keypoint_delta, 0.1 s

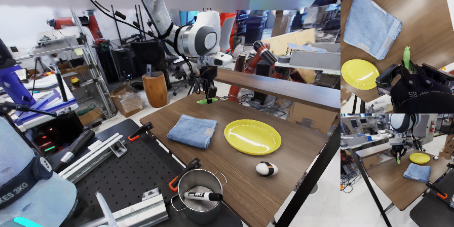R 131 346 621, 0 100 0, -8 0 100, 20. Camera 419, -8 53 84, 99 15 0

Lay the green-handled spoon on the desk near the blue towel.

R518517482498499518501499479
